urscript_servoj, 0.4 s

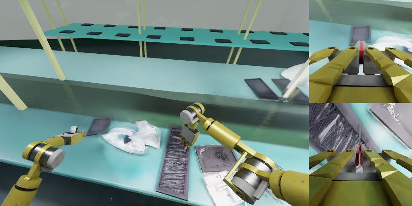R joints -54 104 -129 57 14 -91 -86, 532 -197 53, 1 3 -100, -80 -60 -3, 3. L joints -84 -87 110 -123 15 73 -20, 556 426 170, 73 2 -69, 1 -100 -1, 0. Torso joints 348. Base. Camera 59 1 838, 76 0 -65, 0 -100 0
servoj([-0.9441, 1.8118, -2.2581, 0.9898, 0.2365, -1.5927, -1.5053]) # right
rq_move(247) # right
servoj([-1.4709, -1.5152, 1.9211, -2.1517, 0.2702, 1.2745, -0.3431]) # left
rq_move(255) # left
set_torso([0.348])
set_base([0.000, 0.000, 0.0000])

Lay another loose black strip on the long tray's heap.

servoj([-0.9353, 1.8496, -2.4390, 0.9126, 0.3125, -1.5370, -1.5346]) # right
rq_move(248) # right
set_base([0.000, 0.000, -0.0006])
